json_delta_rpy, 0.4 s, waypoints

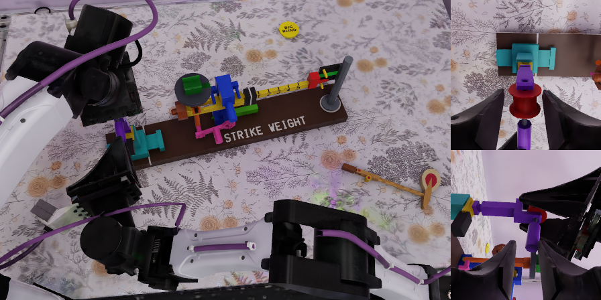R 262 184 180, 96 28 -3, 2 5 100, 26. L 333 187 186, 50 9 -86, 19 -98 1, 41. Camera -47 19 813, 42 -2 -91, -7 -100 -1

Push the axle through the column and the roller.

{"right": {"position": {"x": -8.1, "y": -6.7, "z": 11.4}, "rotation": {"roll": 1.1, "pitch": -0.1, "yaw": -0.6}, "grip": 0.00}, "left": {"rotation": {"roll": 0.0, "pitch": -0.1, "yaw": 0.0}}}
